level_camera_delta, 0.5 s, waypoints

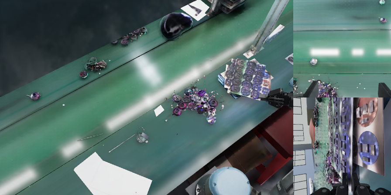R 541 965 567, -87 37 32, 35 93 -13, 9. L -522 580 56, -28 87 41, 83 1 56, 88. Camera 1023, 0 86 51, 100 0 0

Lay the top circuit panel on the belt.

R503489500502500502491
